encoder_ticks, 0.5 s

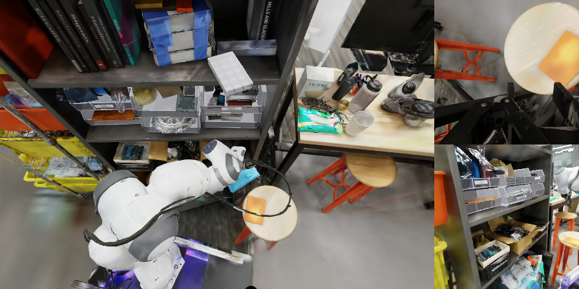R joints -37 0 5 -144 -68 149 -7, 408 -325 55, 4 -61 -79, -54 65 -53, 48. Camera 13 -248 1055, 48 12 -87, 25 -97 0
1626,2048,2108,411,1270,3741,1974,48

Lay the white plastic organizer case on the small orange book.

1649,1908,2055,407,1637,3780,1493,77
